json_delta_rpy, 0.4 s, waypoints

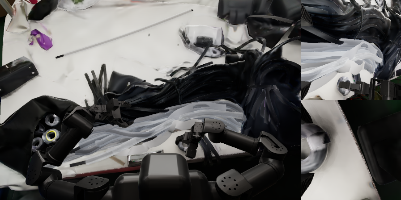R 268 -185 7, -13 15 -98, 34 94 10, 81. L 416 116 199, 12 -82 -56, -99 -14 0, 94. Camera 43 50 1207, 42 -3 -91, -4 -100 1

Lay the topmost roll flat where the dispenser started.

{"right": {"position": {"x": -0.1, "y": -0.2, "z": -1.0}, "rotation": {"roll": -0.1, "pitch": 0.0, "yaw": 0.0}, "grip": 1.00}, "left": {"position": {"x": 0.0, "y": 0.1, "z": -0.1}}}
